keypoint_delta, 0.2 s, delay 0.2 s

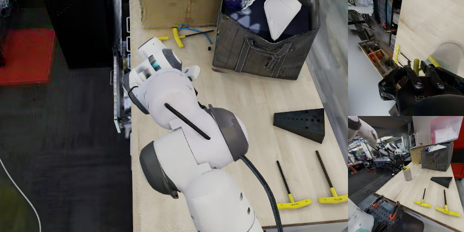R 111 996 631, 59 68 -43, -31 69 66, 36. Camera 1197, -1 83 56, 100 1 0

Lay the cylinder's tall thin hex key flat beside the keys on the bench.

R498500499500502504503496498
